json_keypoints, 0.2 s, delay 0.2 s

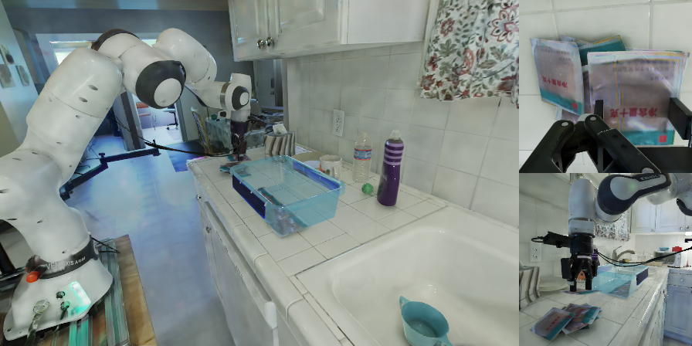R 624 271 81, -9 13 -99, -18 -98 -12, 64. Camera 156 -695 438, 47 79 -38, 84 -53 -7
{"arm": {"points": [634.7, 254.6, 199.3, 631.9, 311.8, 85.7, 616.5, 229.5, 75.9]}}

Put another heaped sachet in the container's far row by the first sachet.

{"arm": {"points": [606.2, 243.4, 216.5, 606.5, 288.7, 99.2, 587.7, 216.6, 95.1]}}
